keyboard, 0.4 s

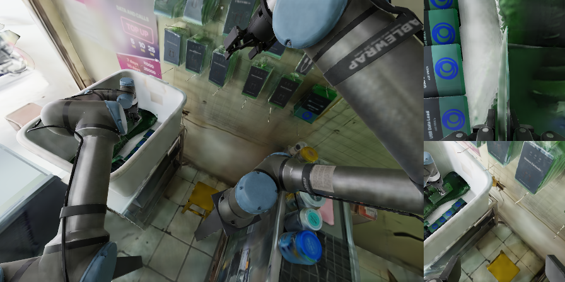R 129 227 515, -20 88 43, 92 2 40, 88. L -395 911 758, -6 99 -15, -91 1 40, 16. Camera 663, 15 80 59, 98 -19 0

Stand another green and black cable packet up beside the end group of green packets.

-
